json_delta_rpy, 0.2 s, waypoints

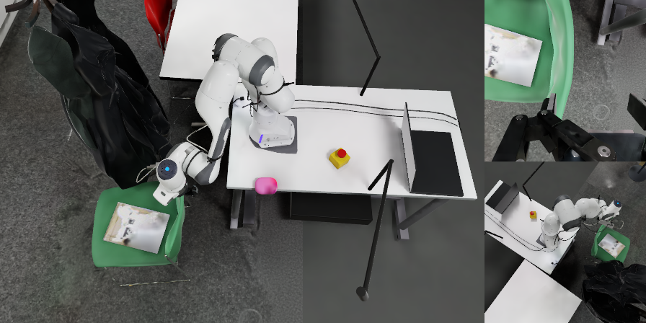R 332 411 167, 2 -10 -99, -99 -13 -1, 84. Camera 47 970 1611, 3 -45 -89, -100 -6 0

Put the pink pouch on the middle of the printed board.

{"arm": {"position": {"x": -38.3, "y": -4.5, "z": 9.7}, "rotation": {"roll": 0.0, "pitch": -1.0, "yaw": 10.9}, "grip": 0.95}}
